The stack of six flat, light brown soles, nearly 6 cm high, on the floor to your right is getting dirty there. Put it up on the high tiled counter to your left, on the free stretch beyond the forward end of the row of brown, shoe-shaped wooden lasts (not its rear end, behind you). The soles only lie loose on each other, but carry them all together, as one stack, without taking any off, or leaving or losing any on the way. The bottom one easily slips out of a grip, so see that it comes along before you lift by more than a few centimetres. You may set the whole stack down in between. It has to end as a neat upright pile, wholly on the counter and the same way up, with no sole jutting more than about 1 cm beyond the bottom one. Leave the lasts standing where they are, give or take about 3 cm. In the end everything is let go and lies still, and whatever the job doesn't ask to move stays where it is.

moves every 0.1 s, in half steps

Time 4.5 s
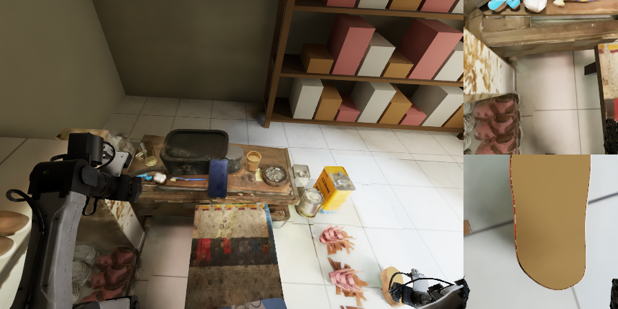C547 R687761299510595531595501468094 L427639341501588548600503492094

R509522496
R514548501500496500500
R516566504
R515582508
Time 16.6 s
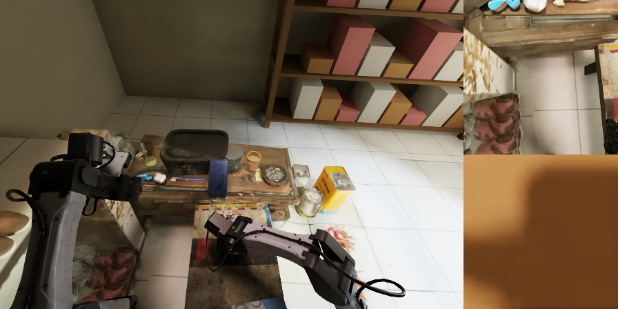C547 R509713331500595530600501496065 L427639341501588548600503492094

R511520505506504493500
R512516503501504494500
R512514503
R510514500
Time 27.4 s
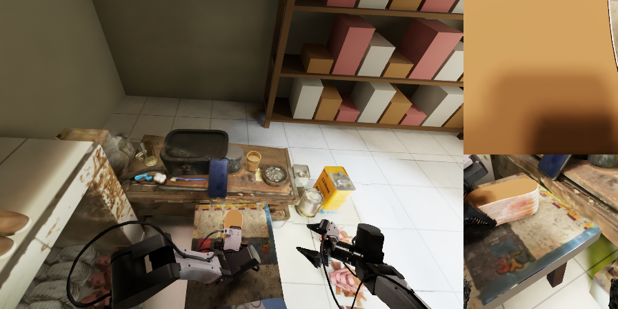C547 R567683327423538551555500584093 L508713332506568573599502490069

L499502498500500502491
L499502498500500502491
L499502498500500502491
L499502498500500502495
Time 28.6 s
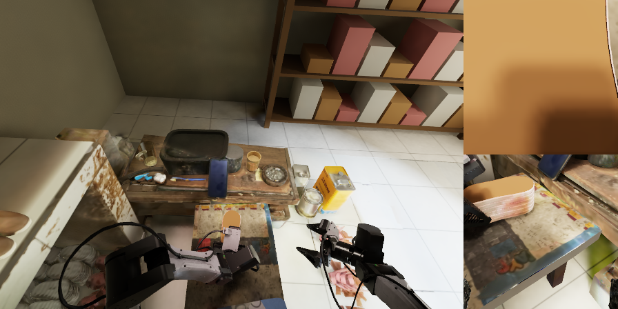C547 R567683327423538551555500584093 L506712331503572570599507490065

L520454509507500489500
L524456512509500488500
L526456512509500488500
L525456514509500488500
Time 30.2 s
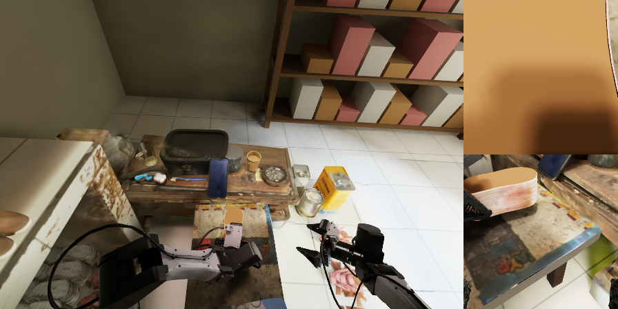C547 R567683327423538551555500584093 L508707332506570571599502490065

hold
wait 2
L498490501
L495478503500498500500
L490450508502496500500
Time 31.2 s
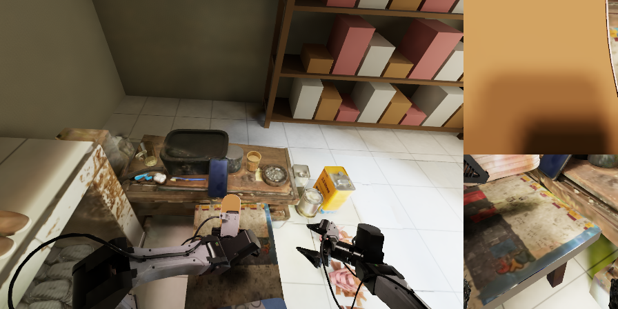C547 R567683327423538551555500584093 L505687336507566575600496495065

L399398511494488515500
L389408507494490517500
L388412504491490519500
L392410503492492517500
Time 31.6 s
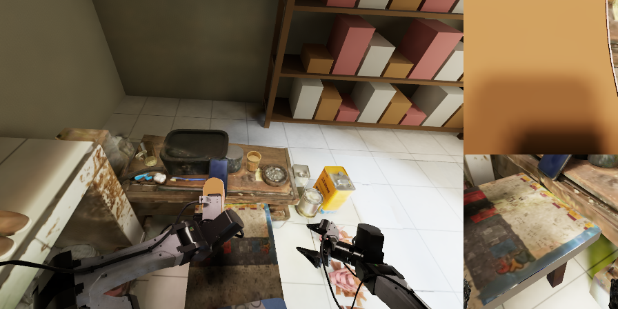C547 R567683327423538551555500584093 L490668339501564577600496503065

L395410502490494516500
L397410500488496516500
L402414499487496513500
L408416497485498513500
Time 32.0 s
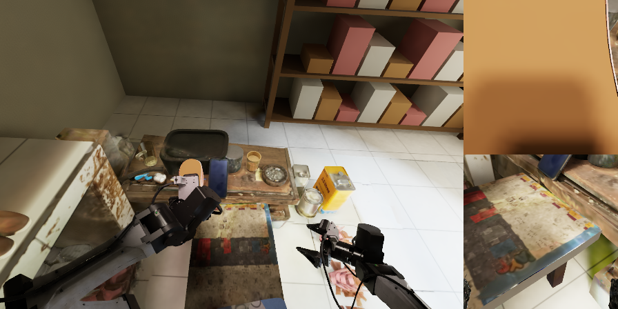C547 R567683327423538551555500584093 L474649343493562578599497512065

L411420495483500510500
L413420494483502510500
L415422494484502508500
L419420493484504508500
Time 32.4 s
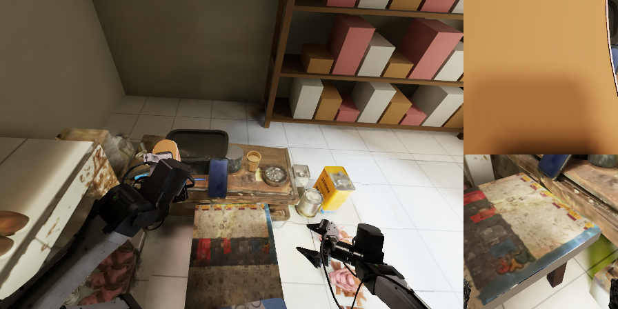C547 R567683327423538551555500584093 L458630345486561578598498519065

L423422496482504506500
L422432500482504506500
L425448505478506507500
L423476504476500507500
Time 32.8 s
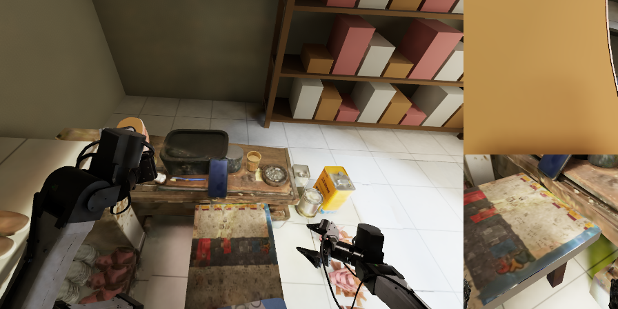C547 R567683327423538551555500584093 L440611345478558578596498528065

L423488504477494503500
L418510501478484499500
L411520503479476495500
L404530504481472493500
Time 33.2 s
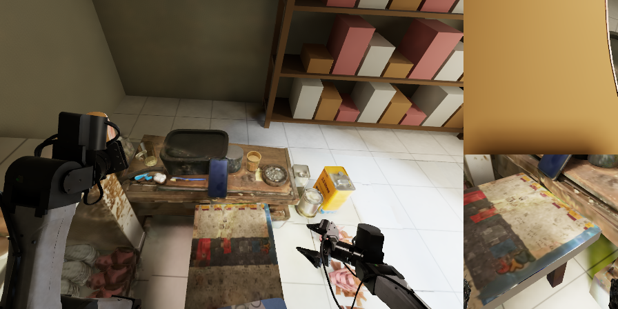C547 R567683327423538551555500584093 L421607343463561570589502545065

L400532507485470492500
L395532508488468491500
L392530513490468489500
L393528520494468490500
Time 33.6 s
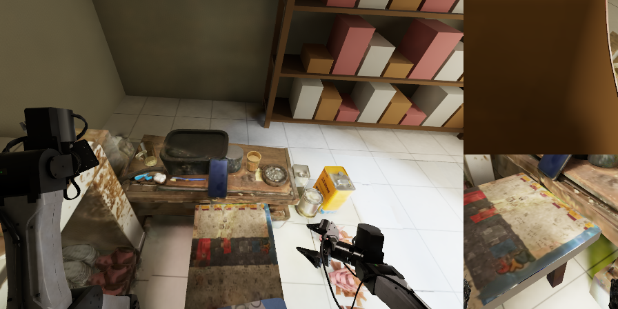C547 R567683327423538551555500584093 L400609340446564555574504567065

L392526523496468491500
L410526526498474489500
L423526529500478490500
L453534532501490488500
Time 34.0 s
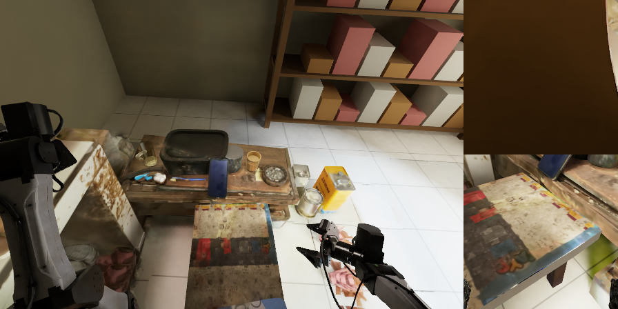C547 R567683327423538551555500584093 L385612339438566542561506579065

L476540531501498486500
L492538533503504486500
L500544535503506486500
L505538532505506489500
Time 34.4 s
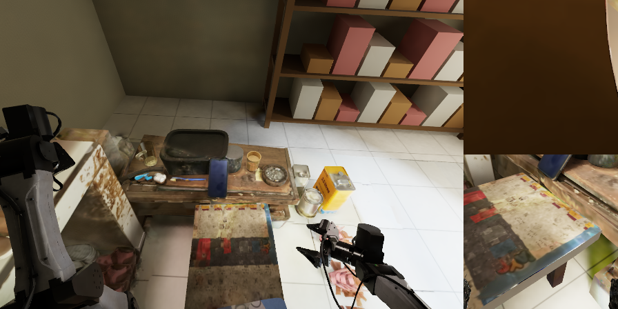C547 R567683327423538551555500584093 L382617340439569538558508581065

L506528528509506490500
L507514524510506492500
L507510522510506492500
L507508522510506492500
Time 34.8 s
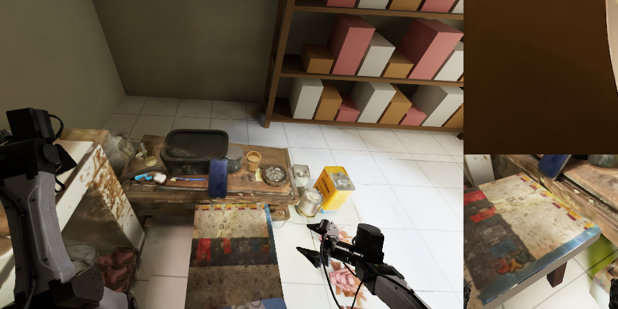C547 R567683327423538551555500584093 L382619340438569538558507581065

L507512522508506492500
L507512522509506490500
L507512522509506490500
L506510520506504491500
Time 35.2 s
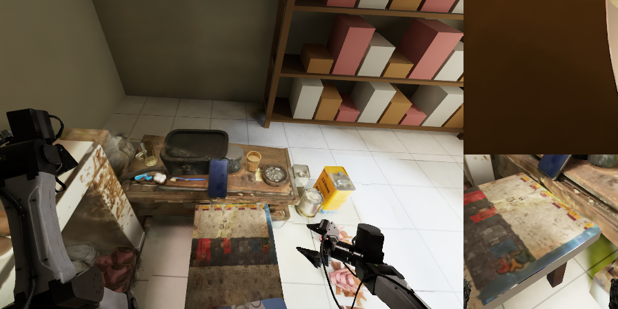C547 R567683327423538551555500584093 L382619341440569541560504580065

L505506514504504493500
L502506509
L501504506
L499504504
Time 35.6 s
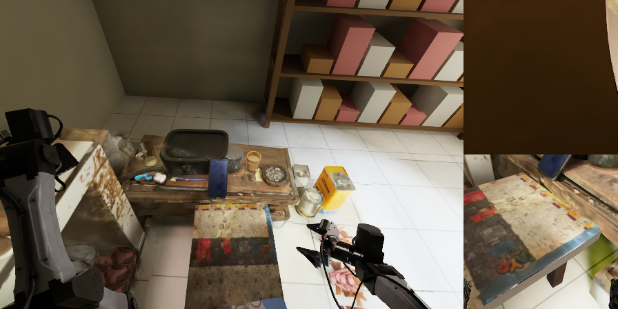C547 R567683327423538551555500584093 L382619342442570542560502580065

L500504502
L500504502
L500504502
L500504502
hold
L500504502
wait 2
L500498500
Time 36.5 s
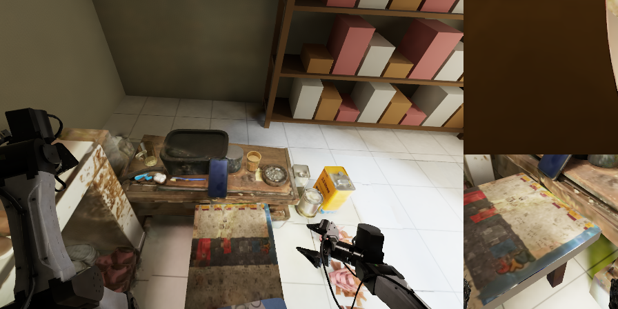C547 R567683327423538551555500584093 L382620343442570543560502580065

L500494500
L500494498498500500530
L502494490498498501530
L505496487498498501518
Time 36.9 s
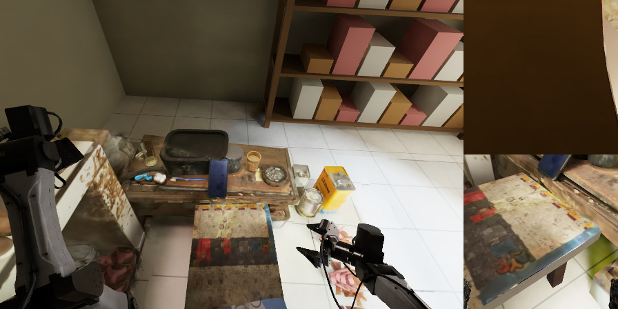C547 R567683327423538551555500584093 L382619344442569543561501580093

L505500487
L505500487
L505500487
L512494482500500502500
L518488477501500504500
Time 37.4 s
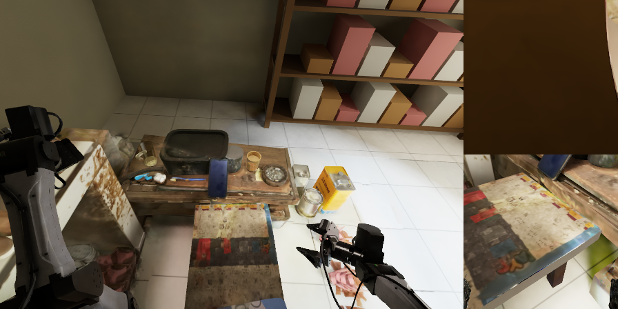C547 R567683327423538551555500584093 L382619344443570543561501580093

L533472465506502510500
L548460454509504514500
L561442441513508522500
L563430435516508527500
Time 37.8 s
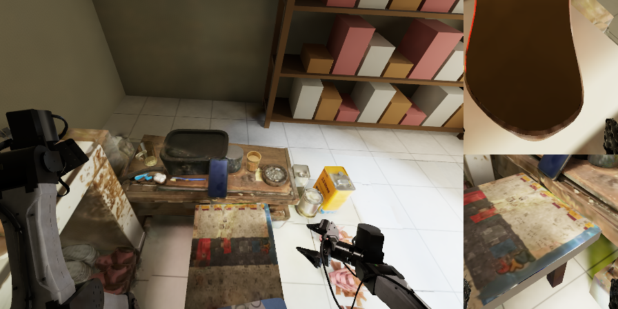C547 R567683327423538551555500584093 L391612339442563551565499576093

L553430441516510527500
L541436448514508526500
L523456462507504520500
L514470475504504517500
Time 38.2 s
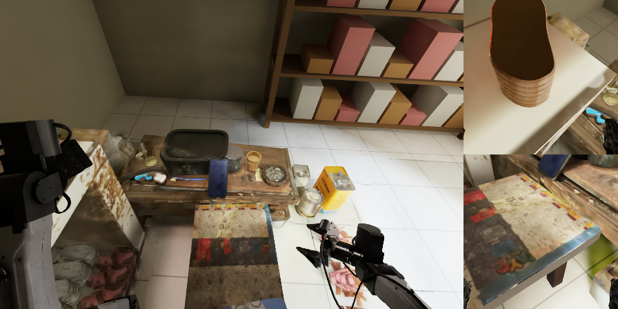C547 R567683327423538551555500584093 L399602332440552561570497571093

L502482484501500515500
L497486485499500512500
L497488487500498510500
L496490491500498510500
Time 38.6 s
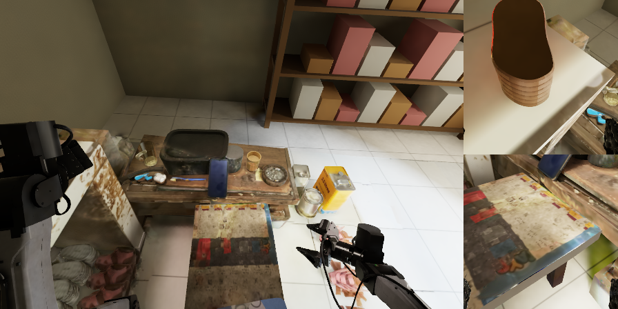C547 R567683327423538551555500584093 L399601332439551561571499571093

L496490491500498508500
L496490491500498508500
L496492491501500506500
L498494493
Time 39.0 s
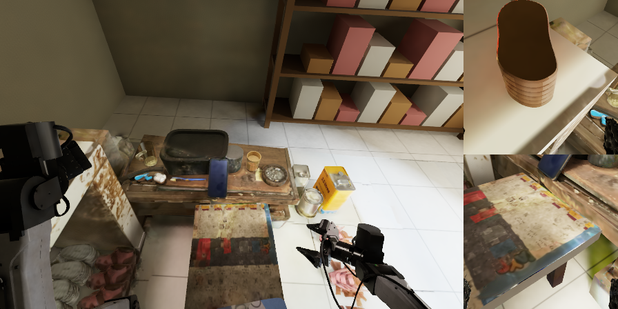C547 R567683327423538551555500584093 L399600330438549561570501571093

hold
L497500503
L498504510
L498504510
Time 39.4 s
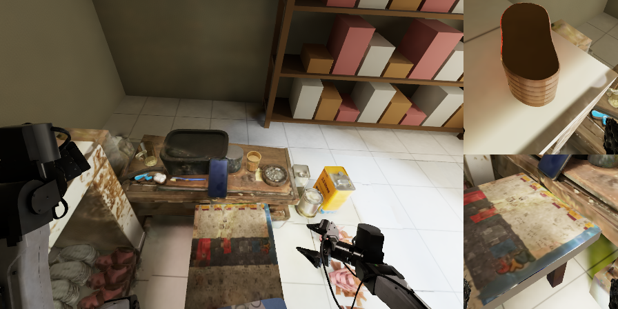C547 R567683327423538551555500584093 L399600330437549561571502571093

L498502508
L499502506
L499500506
L501502506
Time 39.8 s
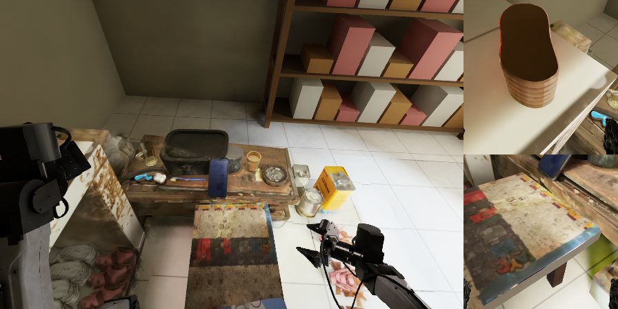C547 R567683327423538551555500584093 L399600330437548561571502571093

L501502504
hold
hold
hold
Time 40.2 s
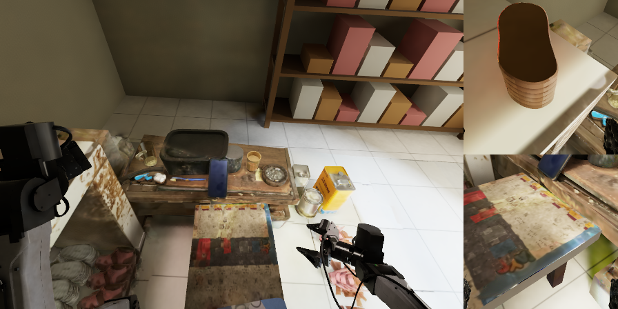C547 R567683327423538551555500584093 L399600331437549561571502571093

hold
hold
hold
hold
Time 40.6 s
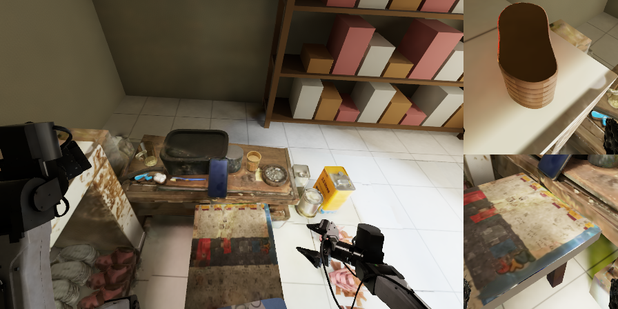C547 R567683327423538551555500584093 L399600331437549561571502571093

hold
hold
hold
hold
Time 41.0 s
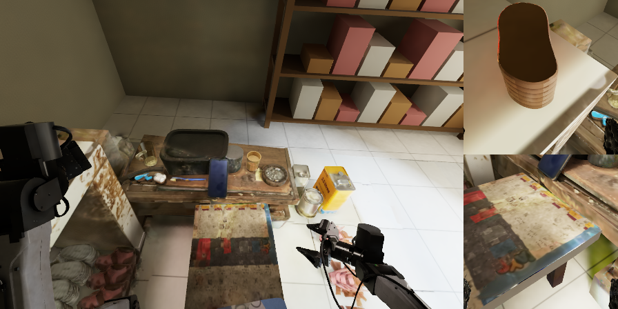C547 R567683327423538551555500584093 L399600331437549561571502571093

hold
hold
hold
hold
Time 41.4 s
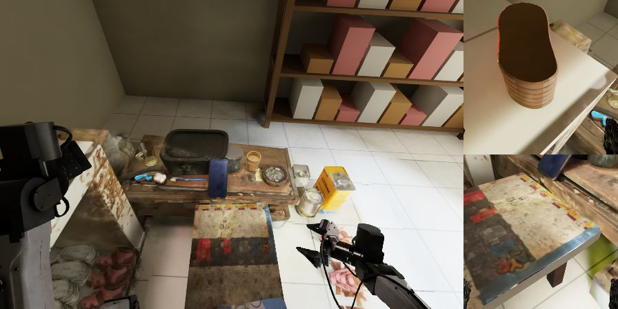C547 R567683327423538551555500584093 L399600331437549561571502571093

done
